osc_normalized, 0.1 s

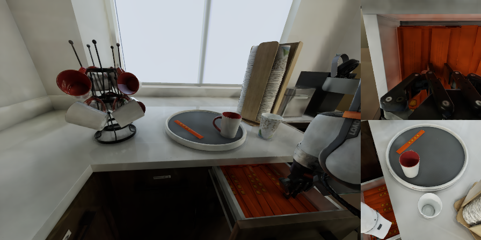R 267 -50 -116, -1 -2 -100, 50 87 -3, 20. Camera 268 490 336, 74 -52 -42, -56 -83 3

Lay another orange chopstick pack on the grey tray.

[-0.007, -0.008, 0.001, 0.000, 0.000, 0.000, 1.00]
